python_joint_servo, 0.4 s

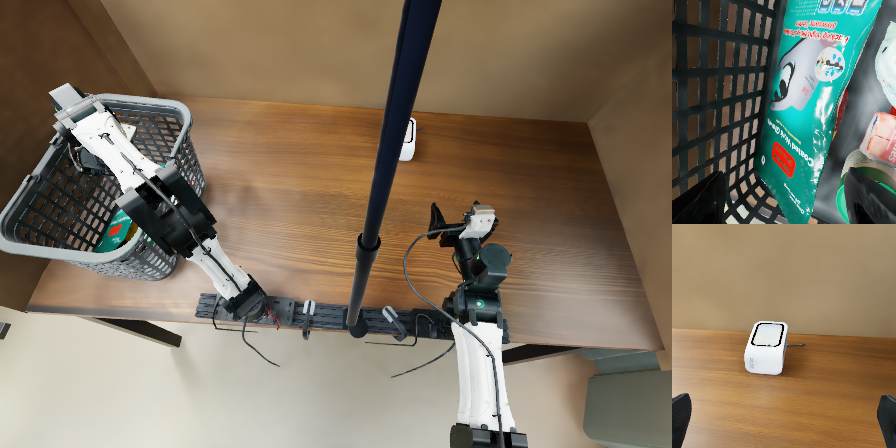R joints -1 1 1 -1 -10 1, 244 -226 198, 99 15 -2, 15 -99 -2, 103. L joints 50 101 100 -66 -10 46, 240 585 231, 12 41 -90, 12 -91 -40, 60. Camera -188 46 881, 47 2 -88, 8 -100 2
right.servo_j([-0.025, 0.021, 0.014, -0.011, -0.182, 0.026])
right.gripper.move(0.103)
left.servo_j([0.872, 1.760, 1.737, -1.149, -0.181, 0.802])
left.gripper.move(0.060)

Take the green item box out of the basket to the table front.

left.servo_j([0.816, 1.794, 1.594, -1.043, -0.244, 0.856])
